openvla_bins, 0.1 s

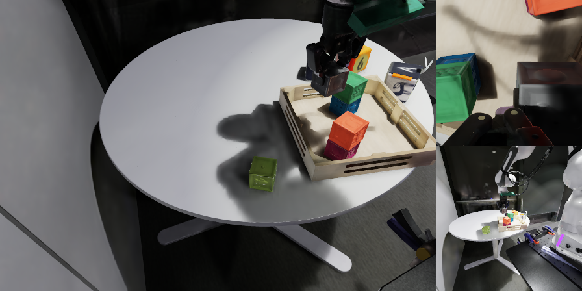R 250 -153 646, 9 70 71, -90 36 -25, 48. Camera 547, -8 -69 -72

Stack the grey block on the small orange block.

133 138 116 128 119 119 23
